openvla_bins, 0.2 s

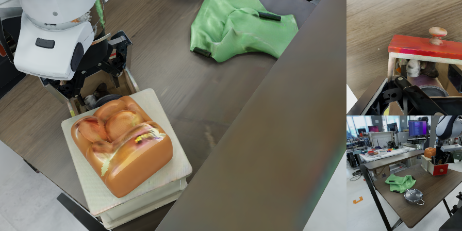R -128 -43 576, -1 44 90, 84 -48 25, 61. Camera 562, 0 -45 -89

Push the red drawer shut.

128 127 126 128 128 128 176
